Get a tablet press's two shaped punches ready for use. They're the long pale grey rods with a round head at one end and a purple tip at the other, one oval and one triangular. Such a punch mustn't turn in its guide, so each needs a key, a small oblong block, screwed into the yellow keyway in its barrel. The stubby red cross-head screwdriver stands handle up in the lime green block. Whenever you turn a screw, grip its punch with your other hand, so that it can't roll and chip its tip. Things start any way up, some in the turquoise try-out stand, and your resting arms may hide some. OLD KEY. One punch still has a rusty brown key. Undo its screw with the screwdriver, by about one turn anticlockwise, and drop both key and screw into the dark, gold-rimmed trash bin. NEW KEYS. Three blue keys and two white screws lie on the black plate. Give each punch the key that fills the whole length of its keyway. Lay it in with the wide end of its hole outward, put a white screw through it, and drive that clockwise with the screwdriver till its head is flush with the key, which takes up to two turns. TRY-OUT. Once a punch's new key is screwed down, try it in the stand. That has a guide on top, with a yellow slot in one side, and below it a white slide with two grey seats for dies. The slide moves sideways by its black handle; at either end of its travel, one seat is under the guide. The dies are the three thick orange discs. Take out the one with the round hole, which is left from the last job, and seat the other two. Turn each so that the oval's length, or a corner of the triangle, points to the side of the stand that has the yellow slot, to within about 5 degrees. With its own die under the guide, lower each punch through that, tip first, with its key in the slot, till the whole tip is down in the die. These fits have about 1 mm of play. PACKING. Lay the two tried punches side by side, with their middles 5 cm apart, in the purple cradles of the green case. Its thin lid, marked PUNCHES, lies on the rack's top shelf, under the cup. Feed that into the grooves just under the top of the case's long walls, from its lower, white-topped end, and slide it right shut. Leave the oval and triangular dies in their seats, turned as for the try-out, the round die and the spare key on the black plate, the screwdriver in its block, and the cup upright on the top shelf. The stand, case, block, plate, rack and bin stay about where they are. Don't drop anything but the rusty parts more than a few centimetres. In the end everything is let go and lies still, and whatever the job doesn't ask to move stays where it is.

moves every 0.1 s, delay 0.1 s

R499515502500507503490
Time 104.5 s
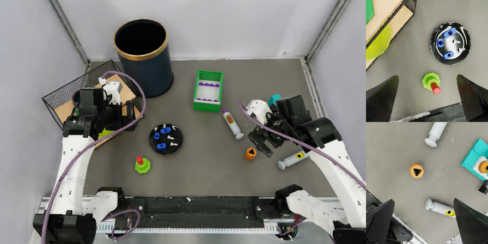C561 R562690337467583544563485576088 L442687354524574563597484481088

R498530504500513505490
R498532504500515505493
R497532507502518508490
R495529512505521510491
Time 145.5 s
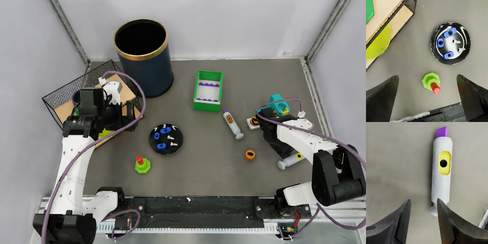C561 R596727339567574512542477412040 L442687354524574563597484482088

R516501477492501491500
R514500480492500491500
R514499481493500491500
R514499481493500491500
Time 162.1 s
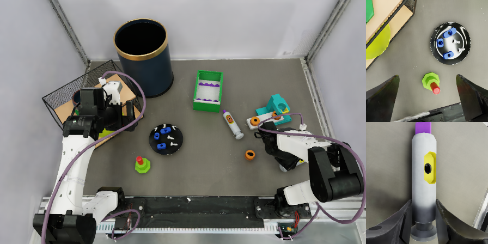C561 R603736329574567506538466414032 L445687354526574562597482481079

L531509499498497493500
L527512501492493495492
L525513504486490496492
L525520504479490499489
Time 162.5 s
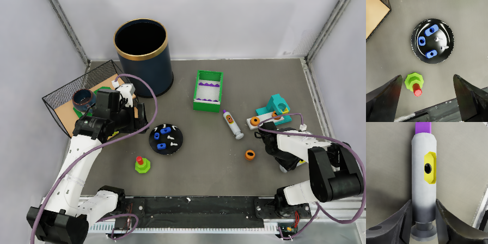C561 R603736328573568505538464415032 L455691353530576557595475483072

R500499502 L524519502477491500494
R500499503 L515522500475490503492
R500500503 L510521495476491505500
R500500503 L509523493475492506494
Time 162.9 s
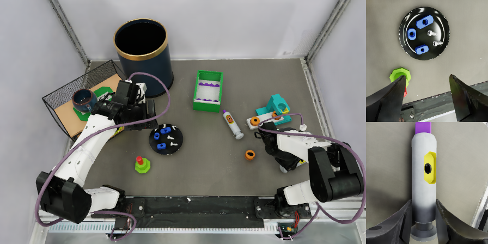C561 R603736328573568505538464415032 L463698355527588539596472495063

R500499503 L508528491474493507500
R500500503 L506531490473494508494
R500500502 L505532489473494509500
R500500502 L505532488473495509495
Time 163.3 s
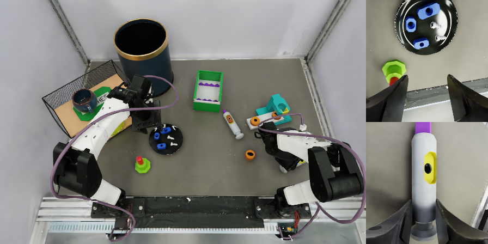C561 R603736328573568505538464415032 L466708355520597517598479506057

R500500502 L506533487473495510500
R500500502 L505533486474496510500
R500500502 L504530486476496509500
R500500502 L503523486479497508500
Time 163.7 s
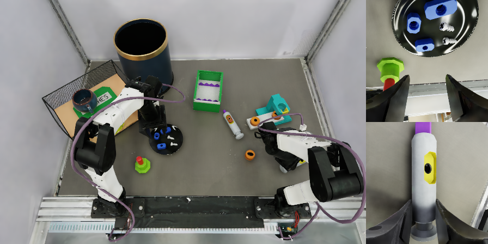C561 R603736328573568505538464415032 L468721355511599494599490513055

R500500502 L502516487484498506500
R500500502 L502511488488499504500
R500500502 L502509487490499503500
L501507488491499503500
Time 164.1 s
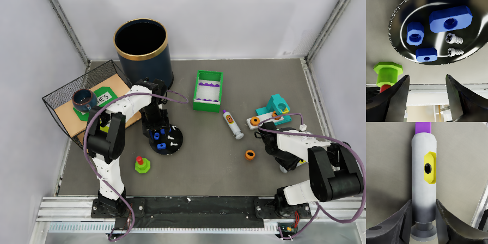C561 R603736328573568504538464415032 L468727354507599485599495515055

L502507489491499503500
L502507489491499502500
L502507490492499502500
L503506490493500502500
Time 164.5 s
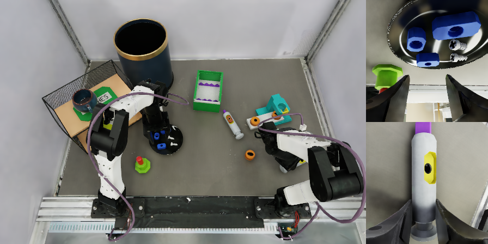C561 R603736328573568504538464415032 L468730353506598481599497516055

L503504491494500502500
L503501492494500501500
L502499492495500501500
L502498493496499501500
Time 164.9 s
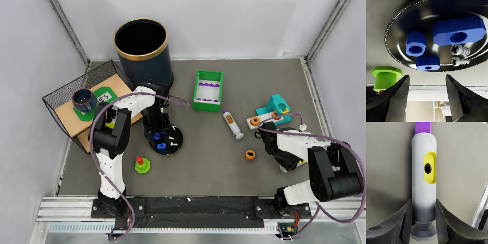C561 R603736328574568504538464415032 L469732353505598479599499516055

L502497493496499501500
L502497493496499501500
L501497493496500501500
L500498493496500501500
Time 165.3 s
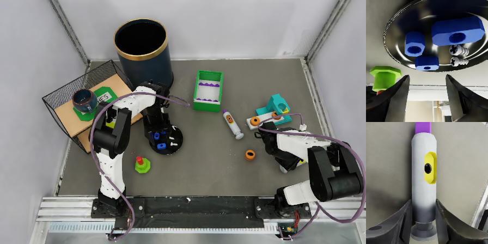C561 R603736328574568504538464415032 L469731353505597478599499517055

L499499493496500501500
L499499495
L499499498
hold
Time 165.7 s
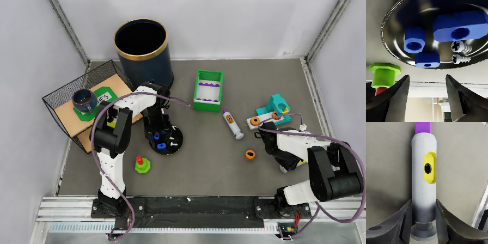C561 R603736328574568504538464415032 L469731351504597475599500517055

hold
hold
hold
L500506502501500500495
L499510502501499500495
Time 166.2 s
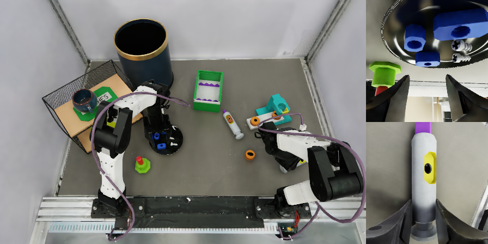C561 R603736328574567504538464415032 L469731351504597475599500517054

L499514503
L499513503
L499514502
L498515500
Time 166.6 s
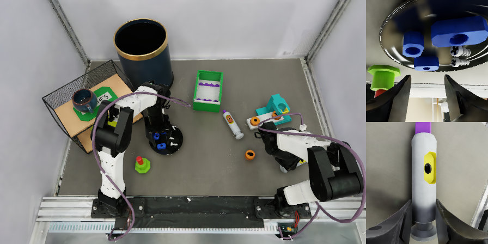C561 R603736328574567504538464415032 L470733352504597475599500517051

L498516499
L497517498
L497515499
L498512499
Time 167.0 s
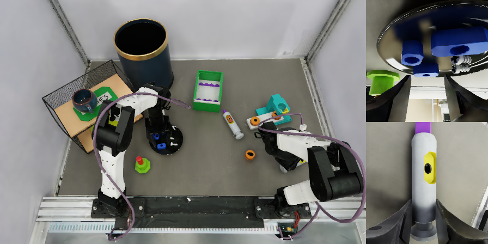C561 R603736328574567505538464415032 L470736352504597475599500517051

L498509500
L497507499
L497507498
L497507498
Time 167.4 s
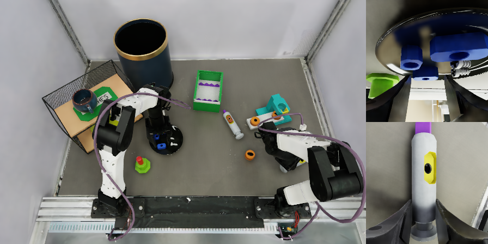C561 R603736328574567505538464415032 L470736352505597476599500517051

L497507498
L497505498
L498503500
L499501501
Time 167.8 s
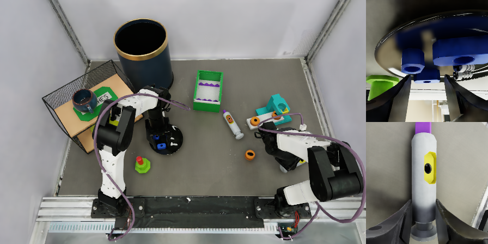C561 R603736328574567505538464415032 L469738352504597475599500517051

hold
hold
L499500500500500500460
L499500499500500500460
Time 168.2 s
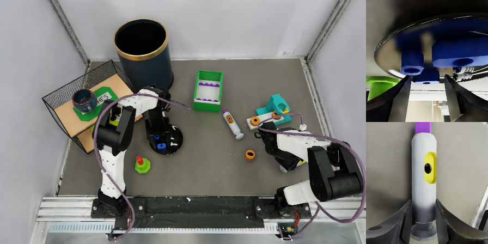C561 R603736328574567505538464415032 L470738352505597476599500517040

L499500499500500500460
L500500499500500500463
L499500499500500500463
L499500499500500500463
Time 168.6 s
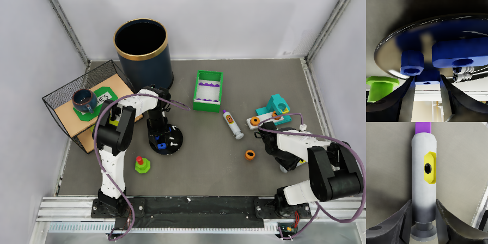C561 R603736328574567505538464415032 L470738352505597476599499517037

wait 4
L499484499501501501490
L499469499
L499465500508504505490
L499462503516507508490
L500468507524509509490
L500477506526510511490
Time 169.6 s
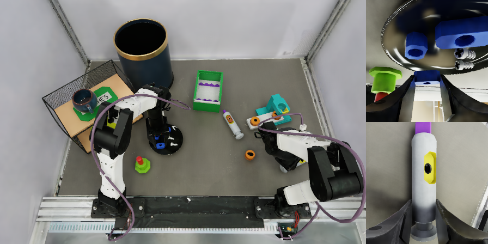C561 R603736328574567505538464415032 L469731351500599483599502513037

L498488506527509512490
L498494512528507512490
L499494516531506510490
L501491519533506508490
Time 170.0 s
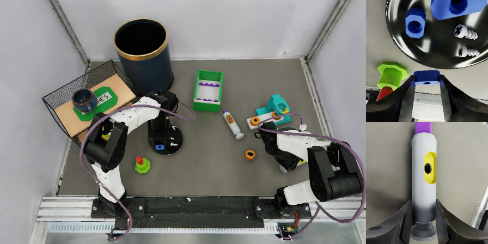C561 R603736328574567505538464415032 L468730347488599502599511504037

L502489521535505507490
L504487523536504506490
L505487523536503505490
L505487524537502504490
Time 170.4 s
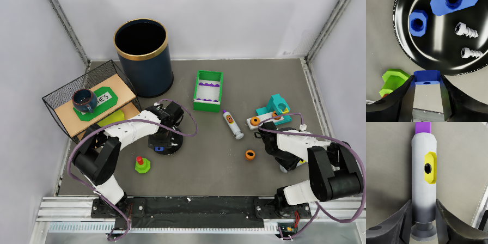C561 R603736328574567505538464415032 L468731347483595528598518500037

L505486524537500502490
L506484524538499500490
L507482525539498498490
L508480525539498497490
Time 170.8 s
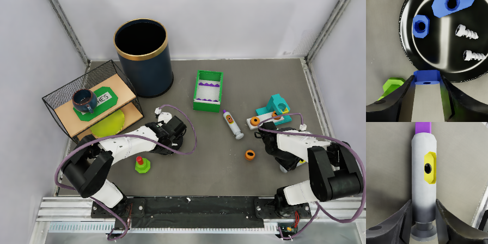C561 R603736328574567505538464415032 L467732347482584552598521501037

L509478525540497495490
L510477524540496493490
L511475523540494491490
L511474523539493489490
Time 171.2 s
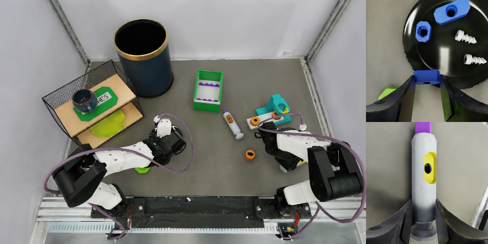C561 R603736328574567505538464415032 L466733347484567573598519504037

L512474522538492487490
L512475521537492486490
L512480519531492487490
L512484518525493488490
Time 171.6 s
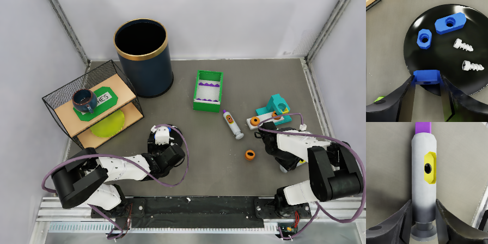C561 R603736328574567505538464415032 L467733349486548587599511510037

L511487517520493490490
L510487514516494491490
L509487512513495493490
L509490510510497494490
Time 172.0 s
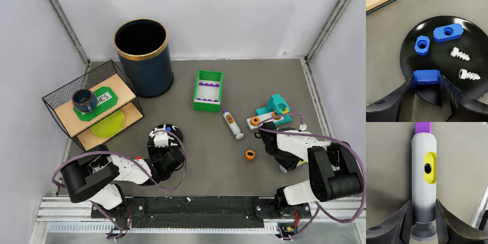C561 R603736328574567505538464415032 L468734351485540591599505514037

L507493508509497495490
L506496507507497497490
L505497506506498498490
L505496504504499499490
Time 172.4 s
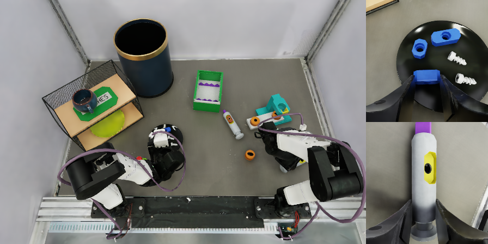C561 R603736328574567505538464415032 L468734352484536592599501516037

L505496503503499499490
L504496502
L504496502
L504496502
L504496502
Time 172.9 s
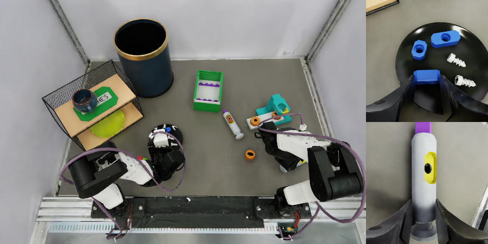C561 R603736328574567505538464415032 L468735353484535592599500517037

L504496502
L504496502
L504497502
L504497503
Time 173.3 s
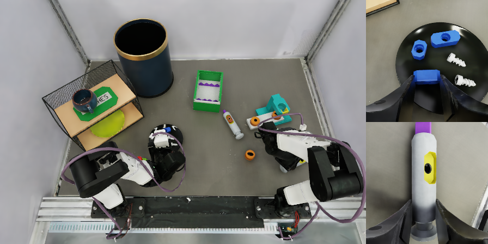C561 R603736328574567505538464415032 L469734352484534593599501517037

L503497503
L502497502
L501497502
L501497501
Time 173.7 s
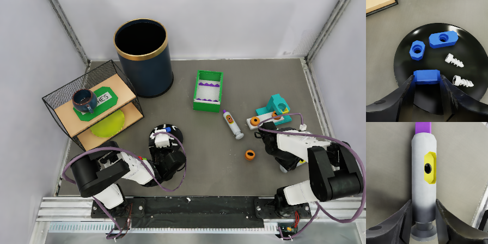C561 R603736328574567505538464415032 L470734353484534593599500517037

L501498501
L501498501
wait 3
L499499500501500500514
L499499500501500500510
L499499500501500500510
hold
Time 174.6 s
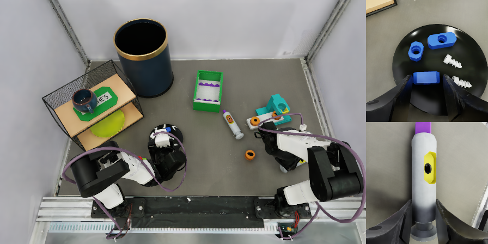C561 R603736328574567505538464415032 L470734353484534593599499517047

hold
hold
L498500499
L498501499
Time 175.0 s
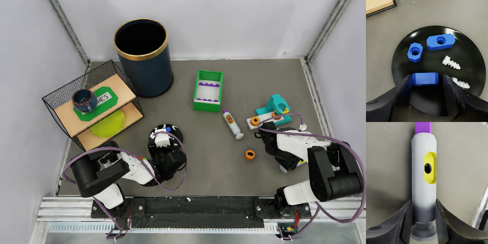C561 R603736328574567505538464415032 L470733353484533593599499517047

L498501499
L498501499
L498501499
L498501499
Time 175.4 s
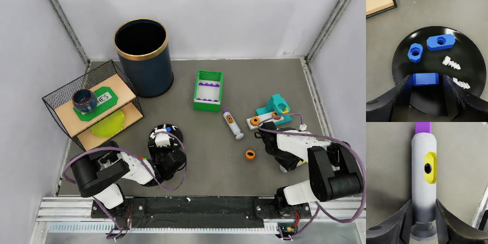C561 R603736328574567505538464415032 L470733353484533593599500517047

L499501499
hold
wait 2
L500485500
L500469500499501499500
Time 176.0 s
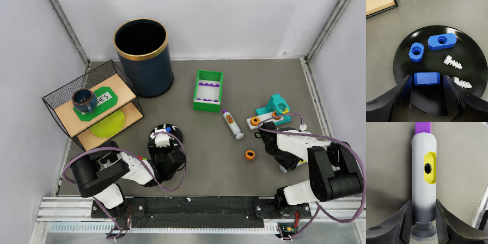C561 R603736328574567505538464415032 L470733353484533593599500517047

L499470501492503499500
L501478503485506499500
L501497503476508502500
L498512500470510505500
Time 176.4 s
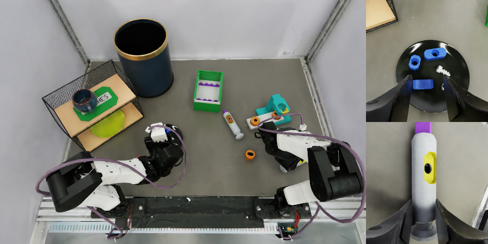C561 R603736328574567505538464415032 L470721355488537592599494516047

L500516496467511504500
L503514494466511501500
L504511493466510499500
L505510492466509497500
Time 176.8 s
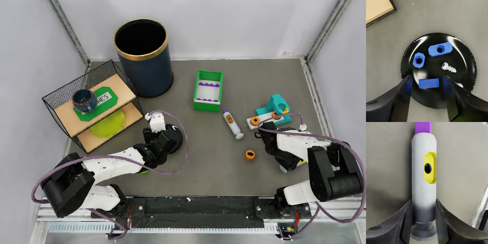C561 R603736328574567505538464415032 L468723357491559581599499511047

L505512490465508497500
L504514488464507498500
L504513487464507497500
L504510487464506496500
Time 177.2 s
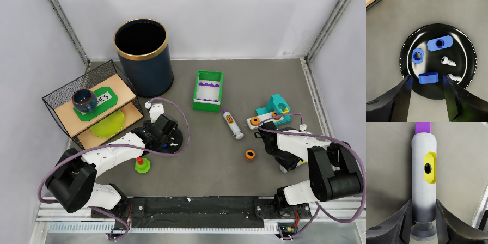C561 R603736328574567505538464415032 L469724357495578562600500508047

L503508487465505495500
L504507486465503495500
L504506485465502494500
L503505484465501494500
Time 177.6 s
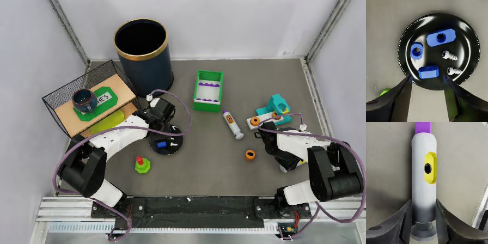C561 R603736328574567505538464415032 L469725358497592539600500507047

L502503484465500494500
L502502483464499494500
L503500482464498494500
L502499481464497494500
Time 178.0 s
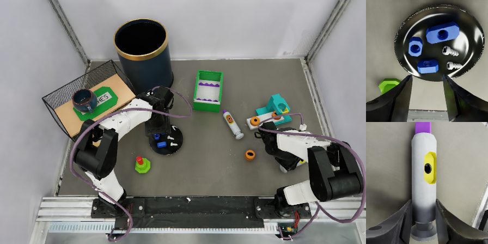C561 R603736328574567505538464415032 L469726358499599513600500509047

L501498480464495494500
L501496480464494494500
L502498481470494494500
L502500481475495495500
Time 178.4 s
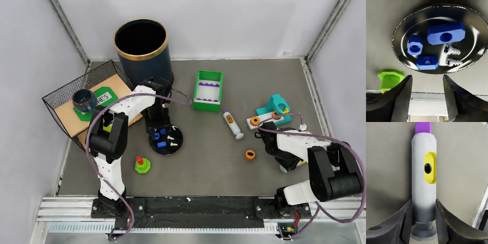C561 R603736328574567505538464415032 L469728358501599488599501514047

L502501481479496495500
L503501485482496495500
L504503490484495495500
L503501491487496495500
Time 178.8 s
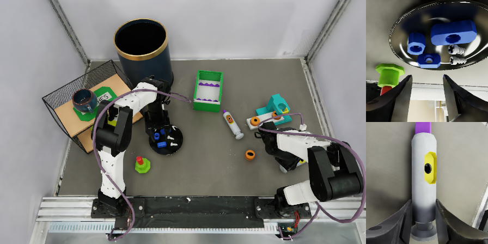C561 R603736328574567505538464415032 L468730356502597477599502515047

L503498491489496496500
L504495492490497496500
L504494492491497496500
L504495493491497496500
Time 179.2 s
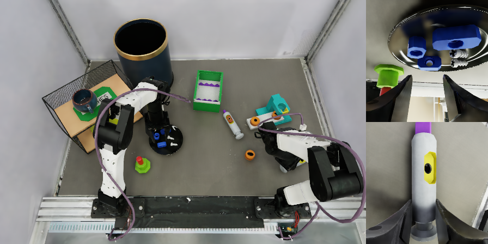C561 R603736328574567505538464415032 L468731355502597474599502516047

L503496492491497496500
L502496492492497497500
L502497493494498498500
L502497495497499498500
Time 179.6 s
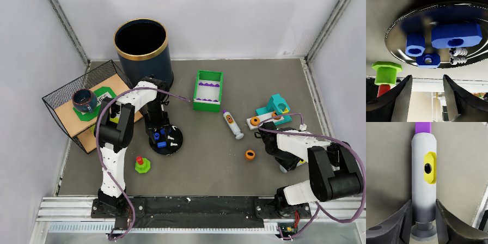C561 R603736328574567505538464415032 L469730354505594468598501518047

L502498498
hold
hold
hold
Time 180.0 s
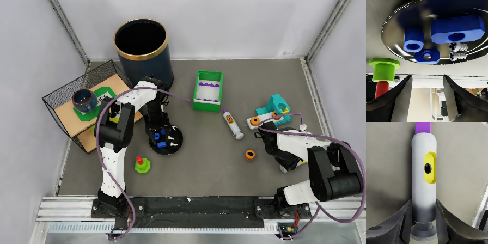C561 R603736328574567505538464415032 L469730353507594466598500518047

hold
L499506502
L499511503
L499511503
L499515503
L498516502
L498518502
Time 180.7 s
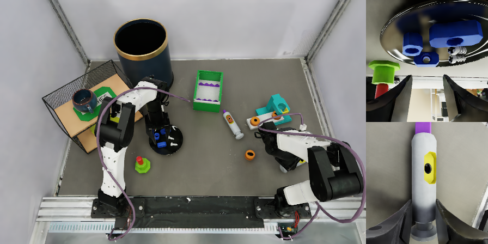C561 R603736328574567505538464415032 L470731354507594467598499518047

L497515500
L497516499
L497516499
L497517499
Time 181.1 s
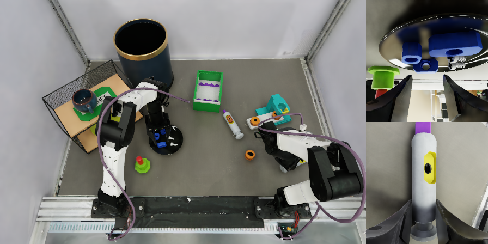C561 R603736328574567505538464415032 L470733354507594468598499518047

L497517499
L497514499
L498511499
L498509499
